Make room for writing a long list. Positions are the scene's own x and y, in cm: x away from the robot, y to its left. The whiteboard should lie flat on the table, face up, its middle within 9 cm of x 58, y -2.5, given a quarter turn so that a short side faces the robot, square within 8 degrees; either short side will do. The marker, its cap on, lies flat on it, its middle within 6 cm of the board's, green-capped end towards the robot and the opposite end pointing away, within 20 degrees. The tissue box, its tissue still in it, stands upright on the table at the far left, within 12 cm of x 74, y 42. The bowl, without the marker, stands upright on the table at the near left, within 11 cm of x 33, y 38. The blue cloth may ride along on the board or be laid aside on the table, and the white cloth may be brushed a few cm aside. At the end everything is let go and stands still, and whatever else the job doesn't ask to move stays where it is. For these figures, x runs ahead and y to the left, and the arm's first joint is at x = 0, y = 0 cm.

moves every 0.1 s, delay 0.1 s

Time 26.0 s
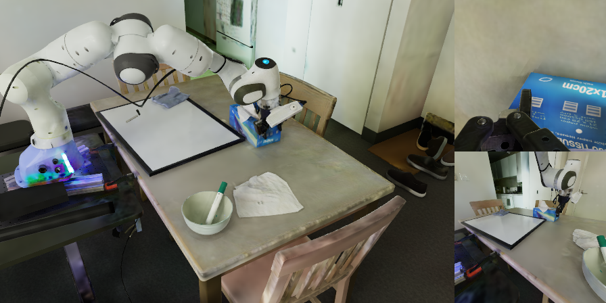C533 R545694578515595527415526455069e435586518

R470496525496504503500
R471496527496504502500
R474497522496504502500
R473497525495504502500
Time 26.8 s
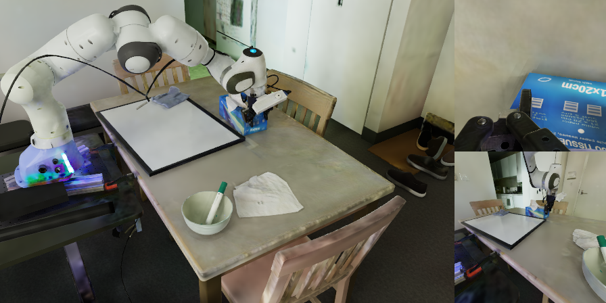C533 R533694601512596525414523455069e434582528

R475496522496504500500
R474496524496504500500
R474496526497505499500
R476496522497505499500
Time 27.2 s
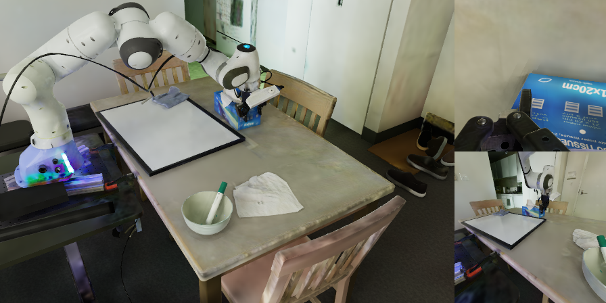C533 R527694612512596525414522455069e433582533

R475497524497505499500
R474497525497505498500
R477497521497504498500
R476496523497504498500
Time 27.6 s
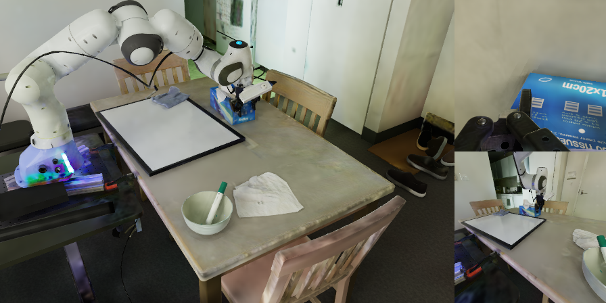C533 R521694624513596525414524455069e431581539

R476496525498504498500
R479496521498505498500
R478496524498504498500
R478496526498504498500
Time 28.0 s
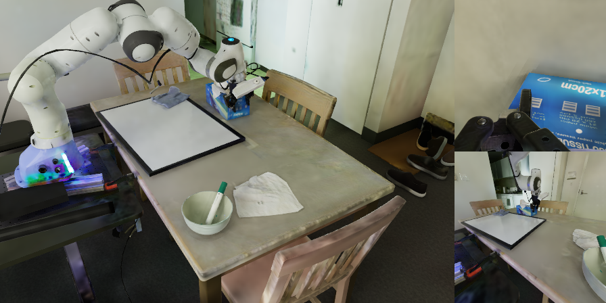C533 R515694635514596526414525456069e430581545

R481496522498504498500
R481495525498504498500
R482495528498504497500
R486495525498503497500
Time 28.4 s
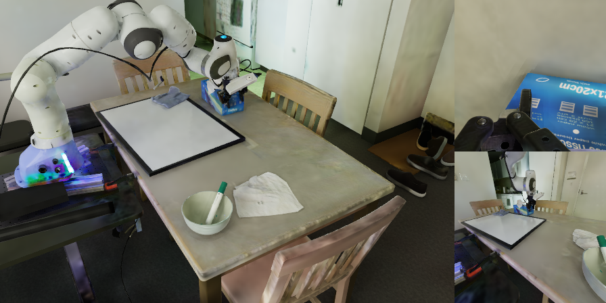C533 R509694646515595526414526455069e428581550

R486495528499503497500
R486496531499503497500
R489497527499503497500
R488499531500503497500
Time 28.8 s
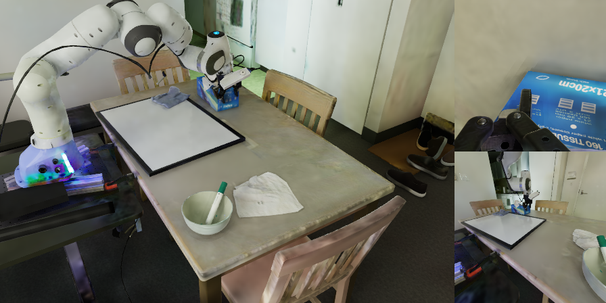C533 R503693656517595526416528454069e426582556

R488501534500502497500
R490502531500502497500
R489503534500502497500
R489503536500502498500
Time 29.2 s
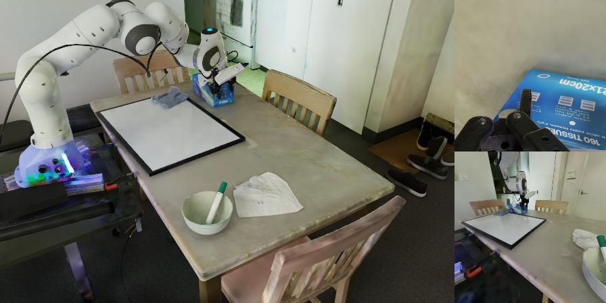C533 R497692668518594528418530452069e423584563

R491502532500502498500
R490502534500502498500
R489503534499502498500
R490503530499502498500
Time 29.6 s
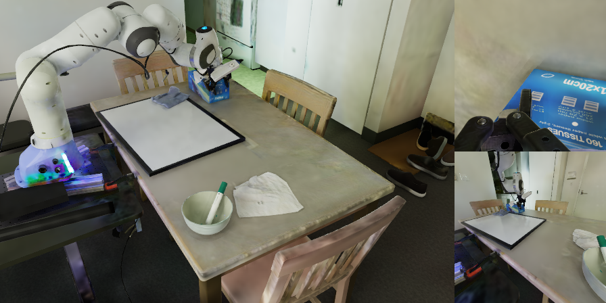C533 R492692679519593530419533451069e421588568

R488502533499502498500
R487502535499501498500
R492502525498502498500
R494502521498503498500
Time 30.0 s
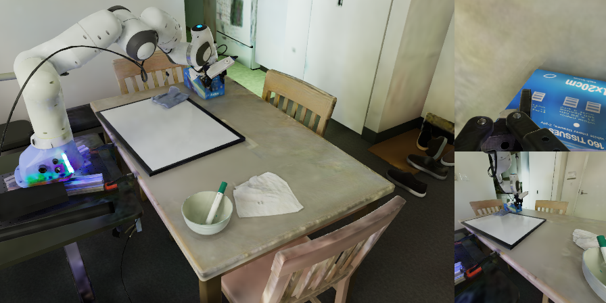C533 R487692690520593532421534449069e418592573

R497502517498503498500
R500502510498503499500
R503502505498504499500
R510496487498504500500
